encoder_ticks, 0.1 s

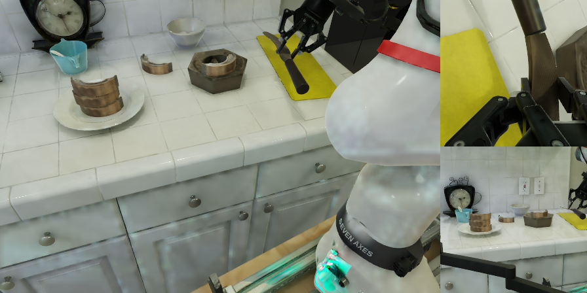R joints -28 15 -7 -119 34 109 -16, 468 -184 296, 3 60 -80, 61 62 48, 36. Camera -130 374 714, 62 -38 -69, -51 -86 1
1724,2216,1966,699,2434,3286,1865,36

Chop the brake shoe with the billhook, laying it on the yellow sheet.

1768,2314,1949,848,2283,3346,1961,0
